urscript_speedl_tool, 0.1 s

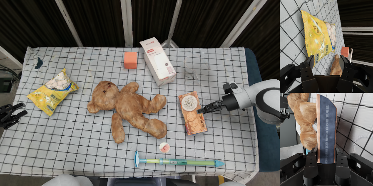R 309 774 216, -84 50 -19, 49 87 10, 31. L -530 731 211, 59 45 67, 31 -89 33, 54. Camera 841, 1 93 37, 100 -1 0

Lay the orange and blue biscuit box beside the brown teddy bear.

speedl(in_tool([0.003, -0.003, -0.003, 0.00, 0.00, 0.00]), a=5) # right
rq_move(255) # right
speedl(in_tool([0.002, -0.040, 0.022, 0.00, -0.02, 0.02]), a=5) # left
rq_move(94) # left
